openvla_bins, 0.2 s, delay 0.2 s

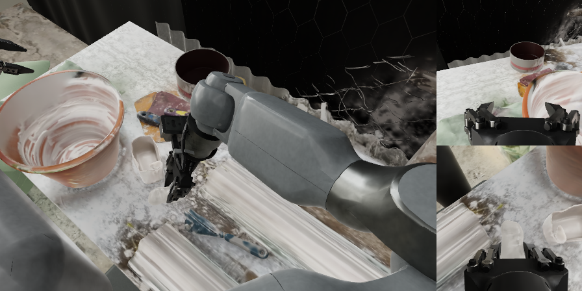R -115 109 749, -39 60 70, -22 -80 56, 41. L -451 -202 771, 71 4 71, 49 69 -53, 89. Camera 755, 0 -57 -82

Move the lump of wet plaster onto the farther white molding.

185 127 132 124 171 181 112 128 128 128 128 128 128 255
